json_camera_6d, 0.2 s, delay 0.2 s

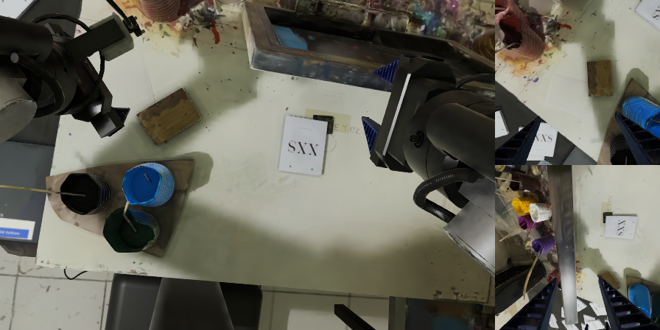R 162 -85 550, -7 -38 92, -17 92 36, 58. L -216 -128 669, 21 -19 96, 54 84 5, 101. Camera 873, 14 -4 -99
{"right": {"position": [0.162, -0.085, 0.550], "rotation": [0.982, 0.136, 0.130, -0.175, 0.917, 0.359], "gripper": 0.058}, "left": {"position": [-0.216, -0.128, 0.669], "rotation": [0.818, -0.505, -0.276, 0.536, 0.843, 0.047], "gripper": 0.101}}

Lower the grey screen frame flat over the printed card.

{"right": {"position": [0.166, -0.095, 0.550], "rotation": [0.981, 0.144, 0.130, -0.182, 0.913, 0.364], "gripper": 0.057}, "left": {"position": [-0.216, -0.128, 0.669], "rotation": [0.818, -0.505, -0.275, 0.536, 0.843, 0.048], "gripper": 0.102}}
